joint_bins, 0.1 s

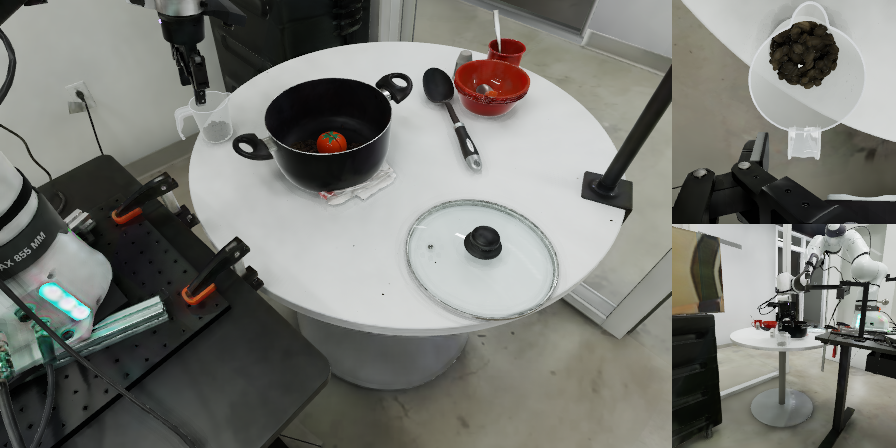R joints -19 36 47 -134 -39 147 -107, 386 276 121, -14 4 -99, -24 -97 0, 88. Camera 59 -467 582, 45 47 -76, 69 -72 -4

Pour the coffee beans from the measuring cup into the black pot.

128 128 128 128 128 128 128 255
